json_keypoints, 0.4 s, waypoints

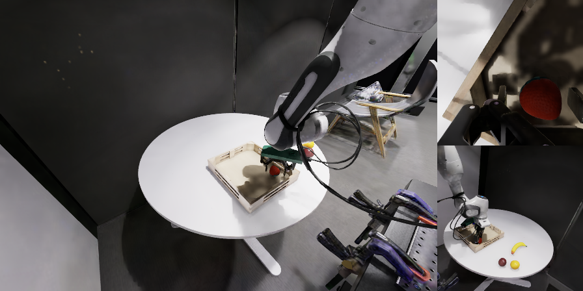R 550 8 29, -2 -2 -100, 86 50 -2, 68. Camera 280 487 526, 68 -46 -57, -58 -81 -4
{"arm": {"points": [551.6, 10.1, 149.4, 511.8, -14.0, 30.4, 587.6, 30.3, 28.5]}}

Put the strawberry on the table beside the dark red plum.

{"arm": {"points": [555.8, 7.7, 139.3, 518.1, -14.9, 19.3, 593.3, 30.7, 19.3]}}
